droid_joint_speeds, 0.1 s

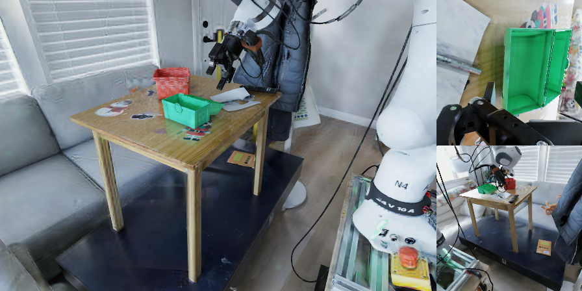R joints -35 14 14 -103 42 98 -31, 583 -39 91, 5 74 -67, 2 67 74, 87. Camera 137 678 361, 44 -73 -52, -86 -51 1

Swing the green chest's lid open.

[0.02, -0.14, 0.02, 0.15, -0.19, -0.09, 0.19, 0.00]
